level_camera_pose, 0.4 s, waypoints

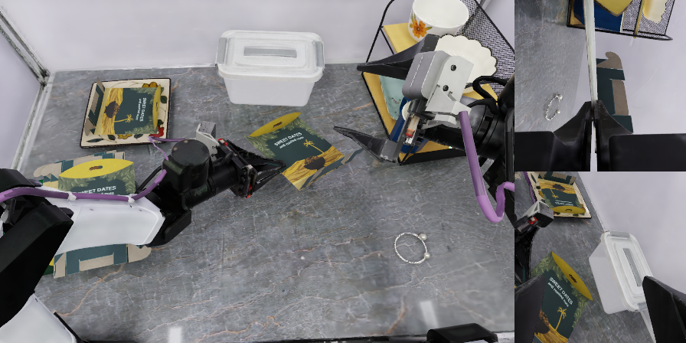R 127 352 306, -89 9 44, 33 -54 77, 84. L 33 567 332, 75 27 60, 17 -96 21, 2. Camera 707, 0 87 49, 100 1 0
R532588327411509544533446577084 L508642333575527560517404521002

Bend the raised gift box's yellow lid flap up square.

R550592320431519569521413545084 L529651349531537587513407535000
